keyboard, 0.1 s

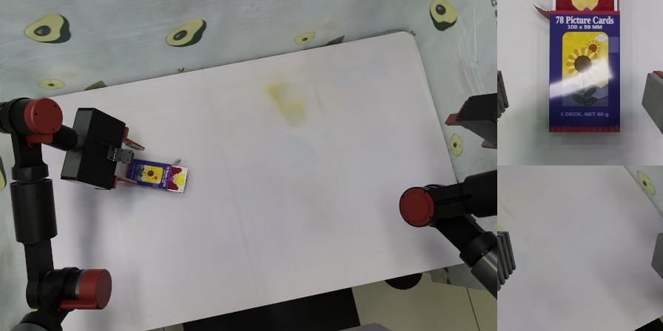R 381 688 203, -7 95 29, 86 20 -46, 70. L -250 889 187, 42 90 -7, -15 0 -99, 70. Camera 976, 0 98 20, 100 0 0

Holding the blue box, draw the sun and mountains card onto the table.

L> d1 f1
